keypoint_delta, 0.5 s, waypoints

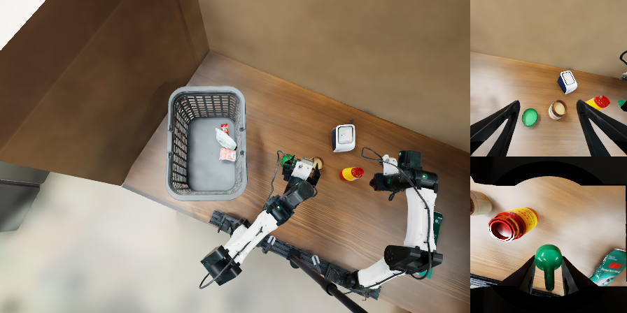R 583 1033 83, 0 100 2, 100 0 -4, 41. L 267 945 157, 44 39 81, 90 -21 -39, 84. Camera 1199, 0 98 19, 100 0 0

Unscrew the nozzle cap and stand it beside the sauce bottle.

R511515490541499498459499499 L454447519483517508487533479
